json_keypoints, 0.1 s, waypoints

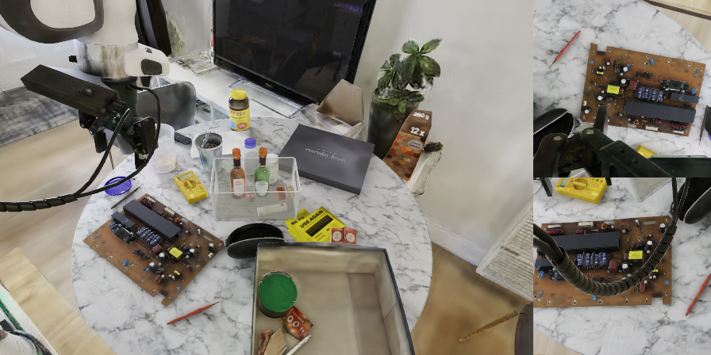R 344 11 361, -19 3 -98, -20 98 7, 88. Camera 133 -471 745, 60 42 -68, 59 -80 3
{"arm": {"points": [366.0, 7.4, 478.8, 354.6, -41.8, 357.2, 332.9, 63.9, 364.6]}}

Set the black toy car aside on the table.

{"arm": {"points": [364.4, 43.9, 425.4, 353.4, -4.1, 303.4, 333.3, 101.8, 311.4]}}
